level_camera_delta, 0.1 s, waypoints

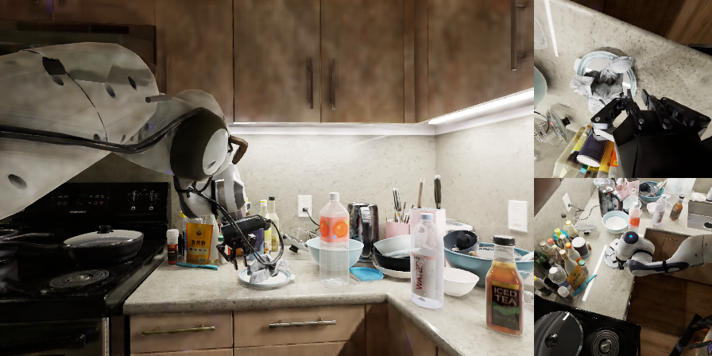R -91 294 922, 13 97 22, -90 21 -38, 29. Camera 360, 0 0 100, 100 1 0

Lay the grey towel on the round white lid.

R500523514502496499499
